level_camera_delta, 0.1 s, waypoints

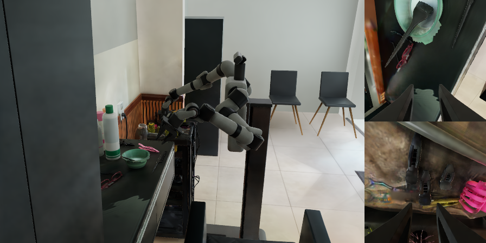R -135 839 2262, -6 99 10, -100 -6 -3, 28. L -95 552 1278, -61 79 -5, 79 61 5, 29. Camera 891, 0 34 94, 100 0 0

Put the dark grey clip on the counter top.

R498512498501498500501 L500500500499500500501
